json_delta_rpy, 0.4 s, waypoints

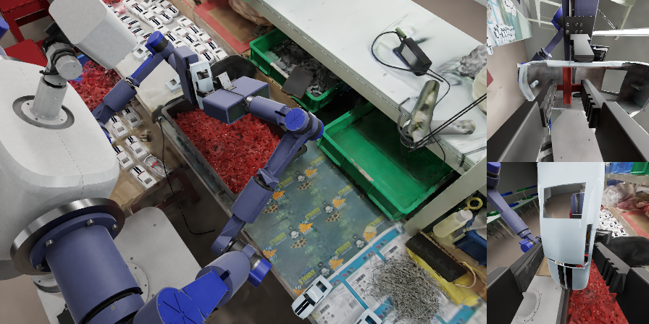R 411 53 370, -20 92 -33, 97 15 -18, 49. L 408 78 348, -14 -93 34, 11 33 94, 24. Camera 111 -485 1023, 31 40 -86, 80 -61 1

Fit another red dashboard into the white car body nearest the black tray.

{"right": {"position": {"x": 0.3, "y": 0.1, "z": 0.3}, "rotation": {"roll": 0.1, "pitch": -0.1, "yaw": 0.0}, "grip": 0.46}, "left": {"position": {"x": -1.5, "y": -7.2, "z": 2.6}, "rotation": {"roll": 0.0, "pitch": -0.1, "yaw": 0.1}, "grip": 0.16}}
